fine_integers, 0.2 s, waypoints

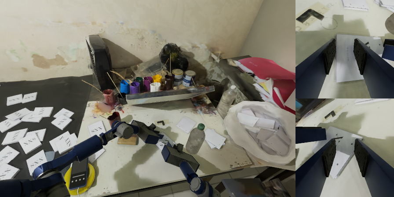R 516 -136 26, 80 12 -58, -16 -90 -40, 31. L 588 -73 25, 30 -67 -68, -79 -58 22, 31. Base. Camera 115 -3 744, 74 0 -67, 0 -100 0
51591,-13640,2560,-25150,4720,-12408,3125,58789,-7289,2530,22560,-10105,8033,3060,0,0,0

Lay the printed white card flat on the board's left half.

51398,-13302,5329,-25235,4569,-12230,2965,58550,-6942,5546,22417,-10122,7959,3005,-1,-17,0
